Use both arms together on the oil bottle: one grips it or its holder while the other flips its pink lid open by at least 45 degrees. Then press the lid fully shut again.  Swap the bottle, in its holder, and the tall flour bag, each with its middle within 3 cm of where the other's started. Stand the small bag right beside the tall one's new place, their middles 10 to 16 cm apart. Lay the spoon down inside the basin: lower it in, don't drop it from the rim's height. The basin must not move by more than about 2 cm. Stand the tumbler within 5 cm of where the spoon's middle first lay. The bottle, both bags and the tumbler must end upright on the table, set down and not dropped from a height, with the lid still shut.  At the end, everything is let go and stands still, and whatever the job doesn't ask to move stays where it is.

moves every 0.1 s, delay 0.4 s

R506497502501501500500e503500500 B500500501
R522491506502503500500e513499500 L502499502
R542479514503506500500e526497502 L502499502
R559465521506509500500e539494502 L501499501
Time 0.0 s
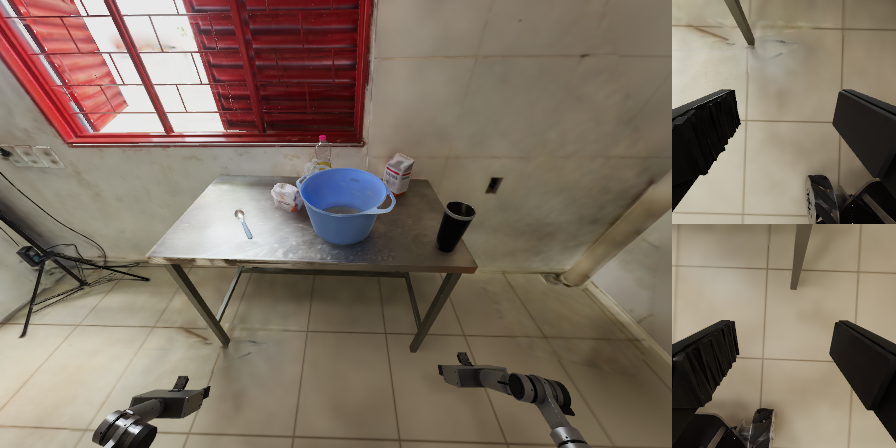C540 R598716316498592539600501501071e605629217 L387721302499591541600501500072e386625205 E500540

R568450526508509499500e549490502 L501499502
R572435529510508499500e557484504 L501499502
R566423532511506500500e561477505
R552413530511503500500e563470508
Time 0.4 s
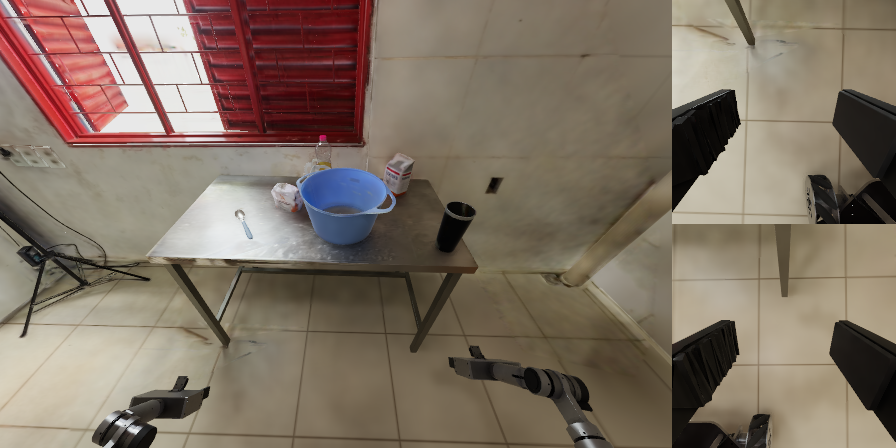C540 R610709321501590543600502494071e612627218 L387721302499591541600501500072e386625204 E500540

R535403529512499500500e564462510
R514404523510495501500e560456512
R495411516507491501500e553452516
R478418508505488500500e548448518
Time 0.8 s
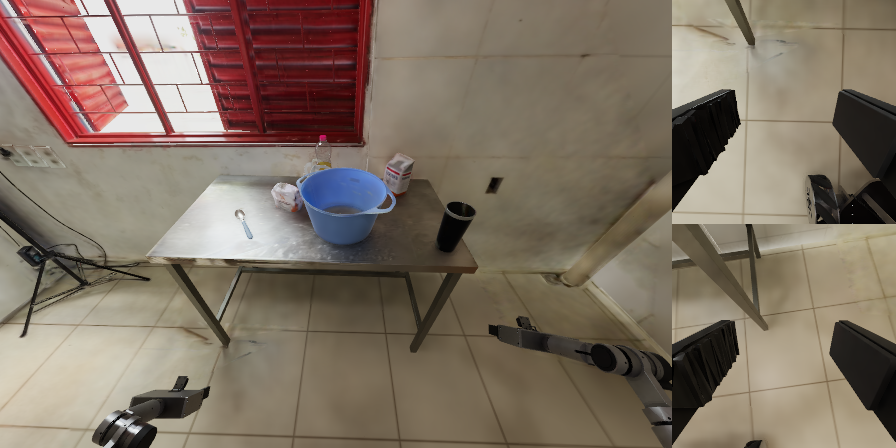C540 R638678335506582557598505483071e636620221 L387721302499591541600501500072e386625205 E500540

R466432499502487499500e540448520
R460447492499486498500e531451521
R461461487498487498500e523457520
R465474485497489498500e516463516
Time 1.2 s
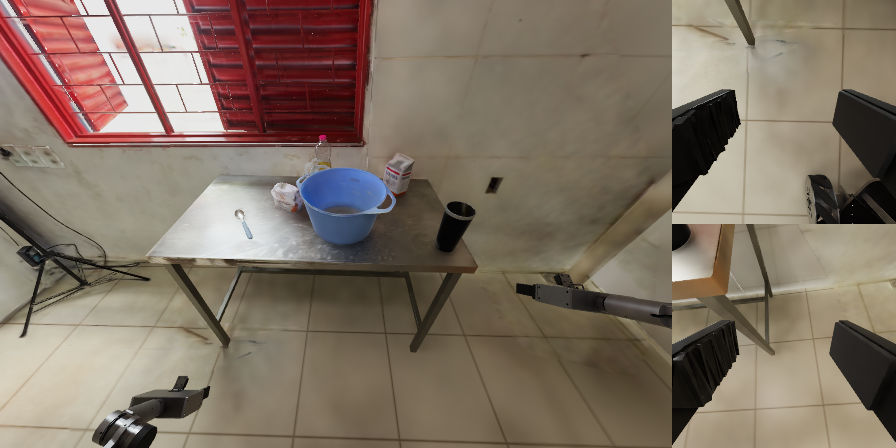C540 R641638344499573568599509492071e660601227 L387721302499591541600501500072e386625205 E500540

R473485485496491498500e511472513
R485492491498495499500e505485507
R495499496e502495501
R500502498
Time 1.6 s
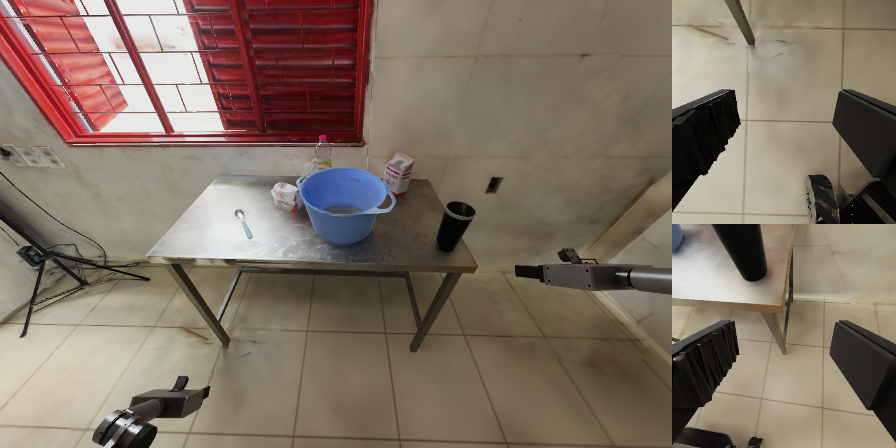C540 R624616341487574566599508511071e672583235 L387721302499591541600501500072e386625205 E500540

R500502498
hold
hold
hold
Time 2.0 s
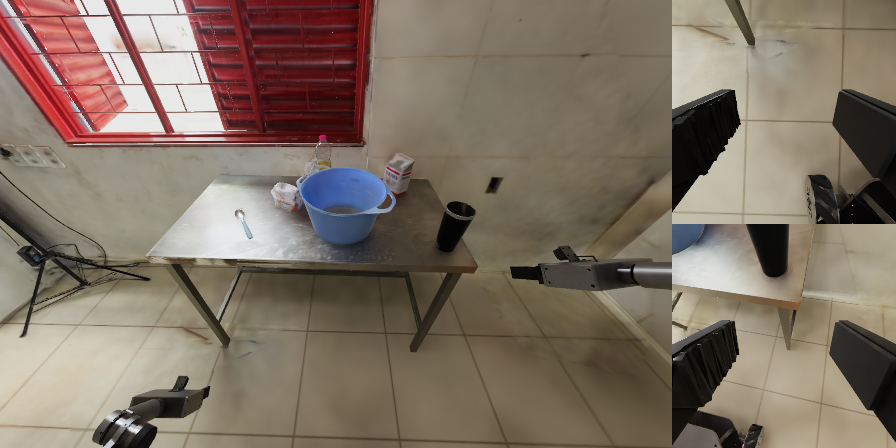C540 R619612338484575564598507517071e675576238 L387721302499591541600501500072e386625205 E500540

hold
R501496501500499499500e502495503
R501483506500496498500e505482510
R497467512500492496500e507466520
R488453516501488494500e506452531
R473442516501484494500e501444538
R455437513501480495500e493438545
R436437507501476496500e484439548
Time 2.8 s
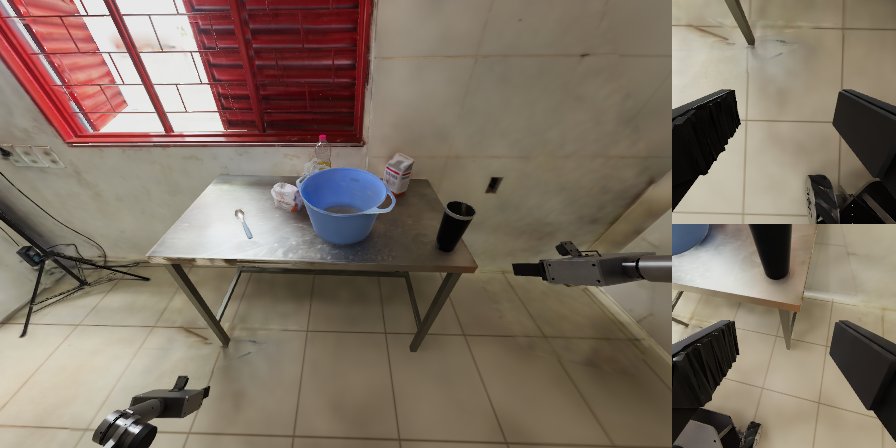C540 R618610338483576563598506519071e676573239 L387721302499591541600501500072e386625205 E500540

R423444496499474497500e475445550
R419454487498475499500e470454547
R425461482498477500500e469464539
R439472480497481501500e473475531
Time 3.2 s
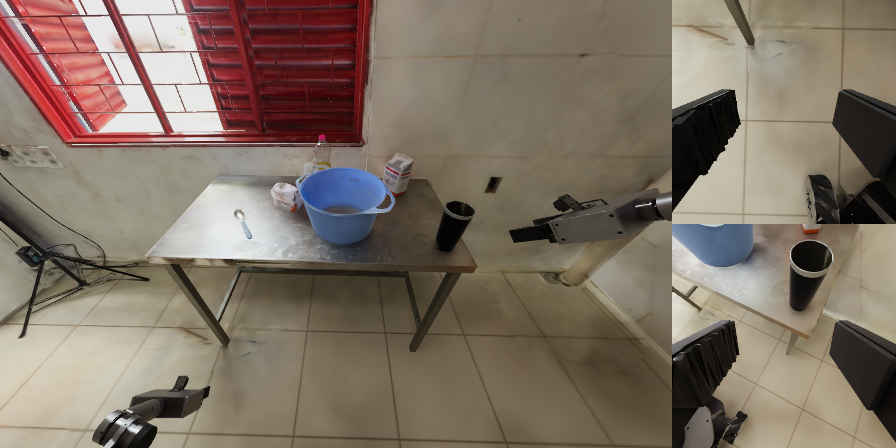C540 R603582345472577558589498546071e675547257 L387721302499591541600501500072e386625205 E500540

R463485485498489501500e483487518
R487495494499496500500e493495507
R498499499
hold
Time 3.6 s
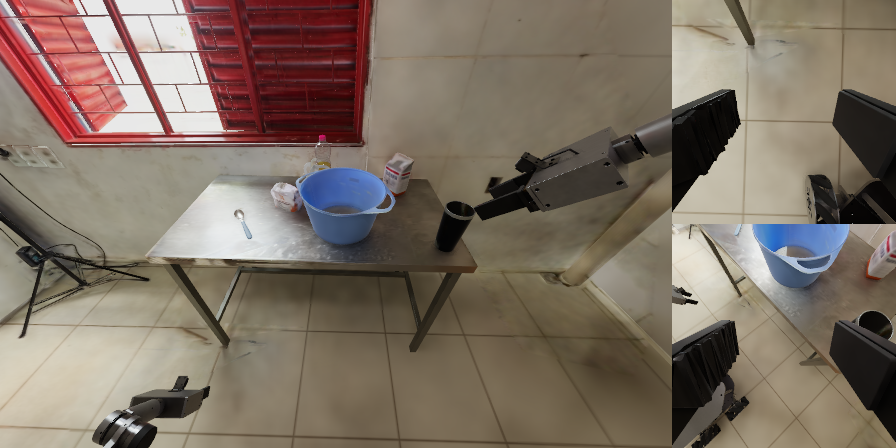C540 R574564340456578544569498573071e665529274 L387721302499591541600501500072e386625205 E500540

hold
hold
L507494511501500498500e500502506
L526477541503500493500e499508524
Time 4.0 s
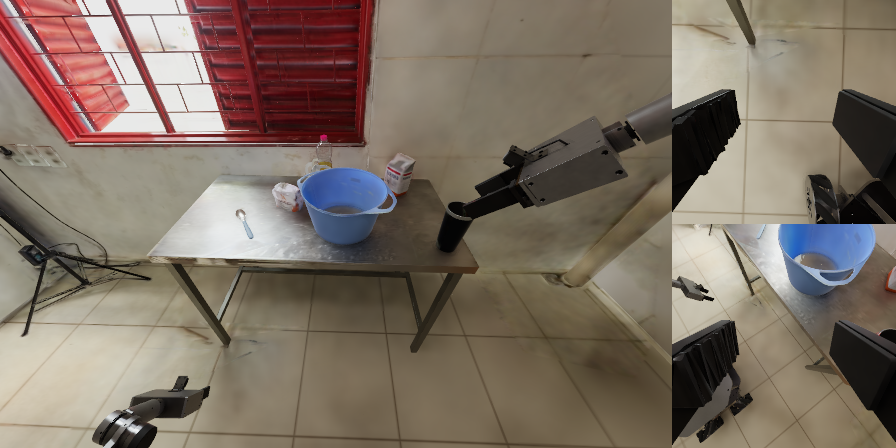C540 R564560337451579538561500579071e660526279 L387721302499591541600501500072e386625206 E500540

L552451575506502487500e498514547
L575421597509505482500e499514567
L586399595509509481500e500509578
L590383580509514482500e502501584
L584380555508518485500e502493581
L568390532508518489500e501487571
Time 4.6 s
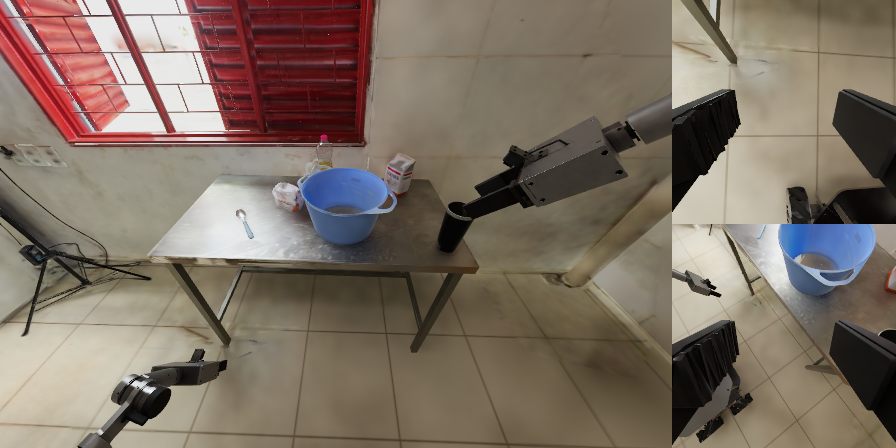C540 R564560337451579538561500579071e660526279 L403707323513588545599487497072e386628219 E500540

L548415514506515494500e502485554
L527448505504510498500e501489534
L509479504503504499500e500495513
L502496501
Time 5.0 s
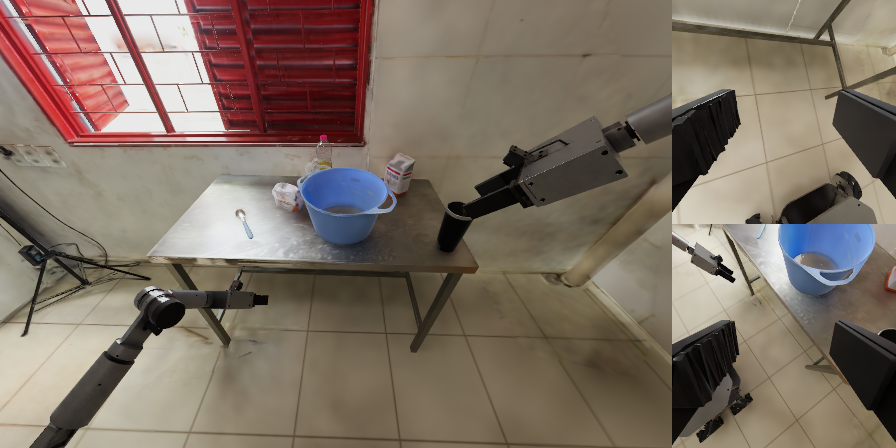C540 R565560337451579538561500579071e661526279 L440660351544576547590464474072e386629251 E500540

hold
hold
hold
L503495501e501499504
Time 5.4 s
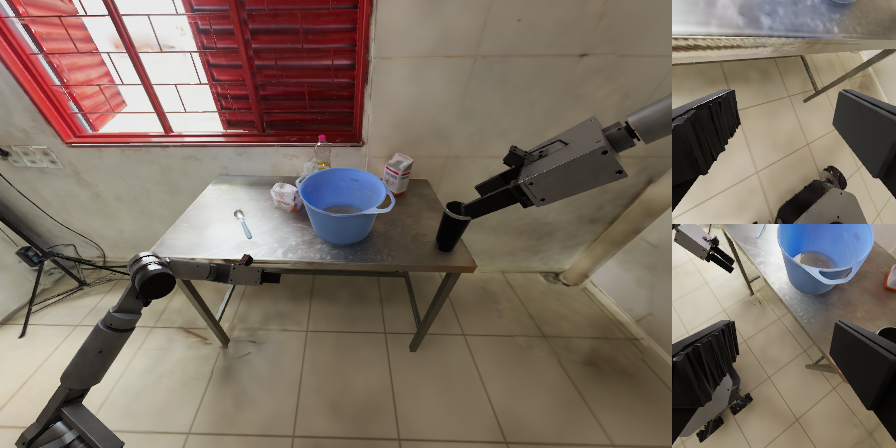C540 R565560337451579538561500579071e660526279 L450641353553572545584462462072e387625264 E500540

L511483502501503500500e503494514
L520467504502508499500e505488527
L527452505503511500500e507481539
L529442504505512501500e508473546
L528433501507514503500e509465550
L523429496507514505500e509457552
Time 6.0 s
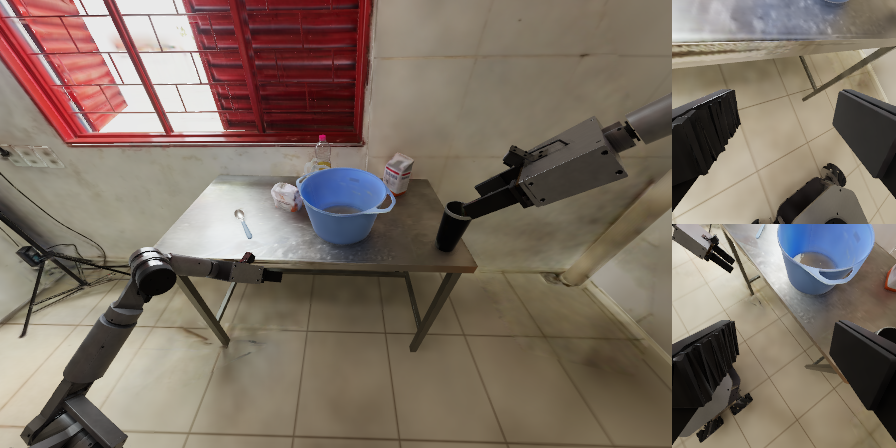C540 R564560337451579538561500579071e660526279 L453637353555572543583462459072e387623269 E500540

L516428493508514507500e508450550
L507432491508513509500e506447544
L499435489509511510500e504444539
L493441489509509510500e501446531
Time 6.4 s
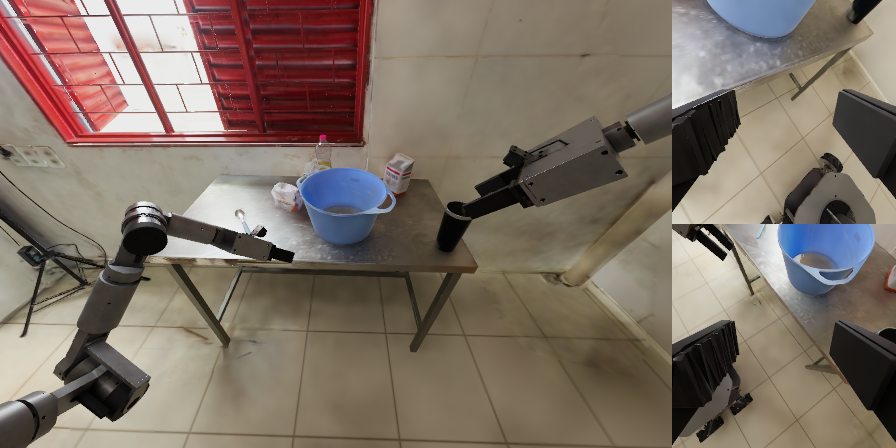C540 R565560337451579538561500579072e660526279 L464616354560571537575467443072e390613285 E500540

L489450489508507510500e500450524
L488460492507504508500e499459516
L490469494505502506500e498468511
L493482496503501504500e498480506
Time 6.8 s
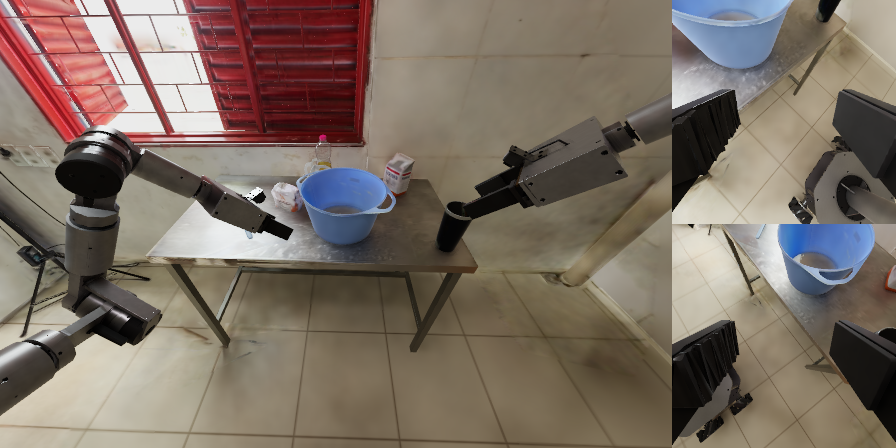C540 R565560337451579538561500579072e660526279 L467585348556576533564485425072e393589305 E500540

L498494499e499494502
hold
hold
hold
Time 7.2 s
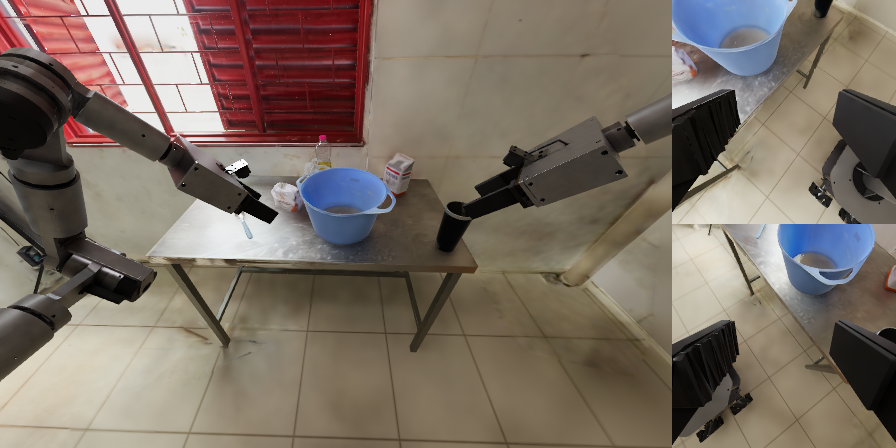C540 R565560337451579538561500579071e660526279 L462569345550579537561499421072e393573312 E500540

hold
B505501500
B510502500
B515502500
B518503500
B519503499
B519504499
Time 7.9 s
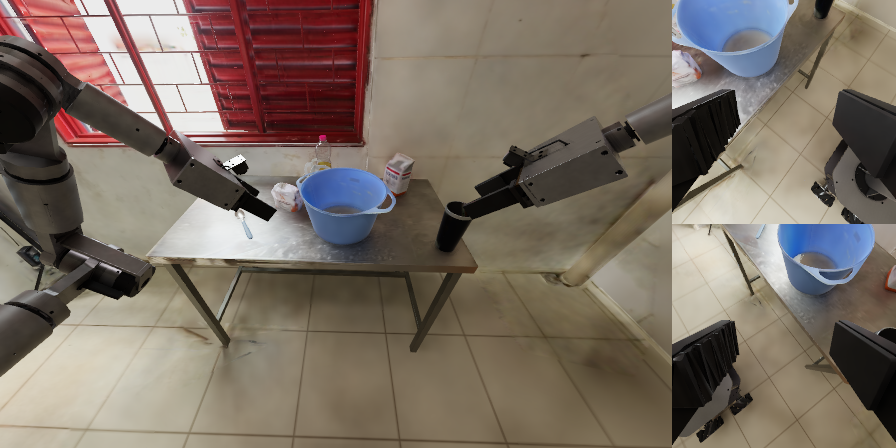C540 R565560337451579538561500579071e660526279 L462568345549579537561500420072e393571313 E500540

B519504499
B519504499
B519504499
B519503500
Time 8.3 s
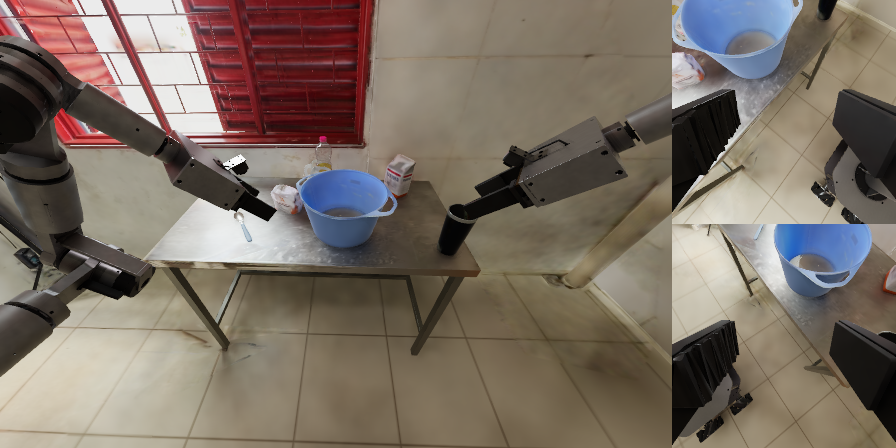C539 R564559340451579538561500579071e660525282 L461567347549579538561500421072e392570315 E500540

B519503500
B519503499
B519504499
B519504499
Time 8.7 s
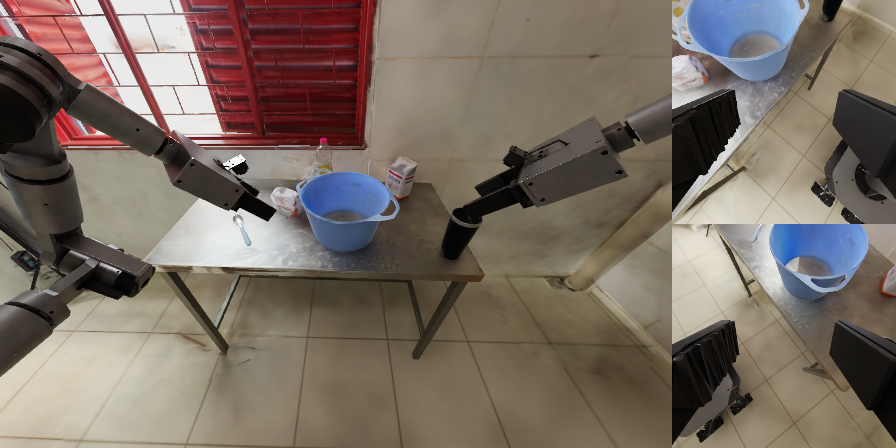C540 R566562339452579538562500579071e662528280 L463570347549579537560500420072e394573315 E500540

B519504499
B520504499
B520504499
B520504499
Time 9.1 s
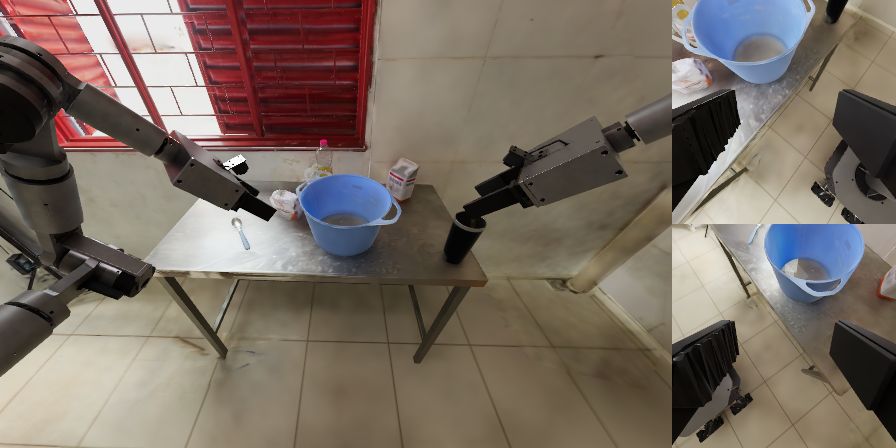C540 R566558338451579538561500579071e662523281 L463566345549579538561500421072e394569313 E500540

B519504499
B519503499
B519503499
B519503500
